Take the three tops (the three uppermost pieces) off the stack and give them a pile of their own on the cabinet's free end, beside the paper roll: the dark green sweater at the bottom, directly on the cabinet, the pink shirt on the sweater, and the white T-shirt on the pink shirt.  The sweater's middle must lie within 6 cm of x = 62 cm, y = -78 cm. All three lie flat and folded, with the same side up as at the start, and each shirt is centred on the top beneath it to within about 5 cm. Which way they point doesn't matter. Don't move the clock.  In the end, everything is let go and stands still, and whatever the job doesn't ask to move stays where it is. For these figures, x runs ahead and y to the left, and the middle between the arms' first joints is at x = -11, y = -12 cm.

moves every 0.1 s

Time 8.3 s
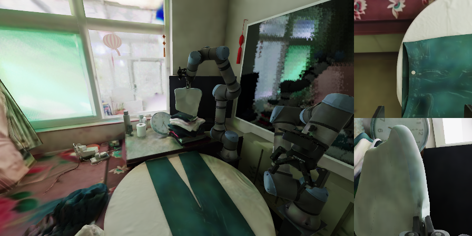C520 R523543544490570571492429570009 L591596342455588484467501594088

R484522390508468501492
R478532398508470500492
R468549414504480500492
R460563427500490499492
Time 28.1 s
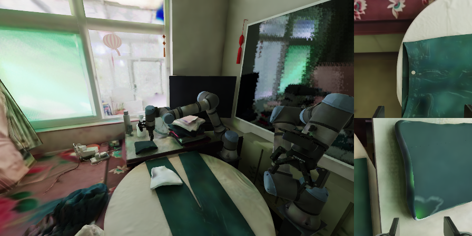C520 R445648526492594532473467591052 L591596342455588484467501594088

R560408532505534502500
R565411533505535502500
R569414534505535501500
R575419535504536500500
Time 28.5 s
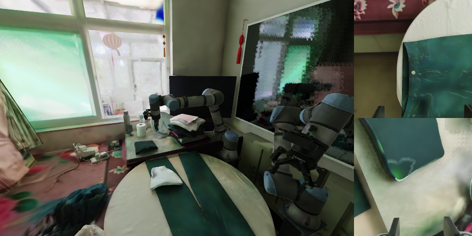C520 R460627533501593537500463593052 L591596342455588484467501594088

R579422535504536500500
R584427535504536500500
R587431534503536499500
R585437532503534499500
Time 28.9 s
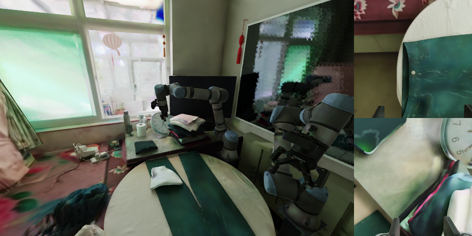C520 R479609542513592538527460588052 L591596342455588484467501594088

R582442530503533499500
R569451525503528499500
R558460521502523500500
R540473514502516500500
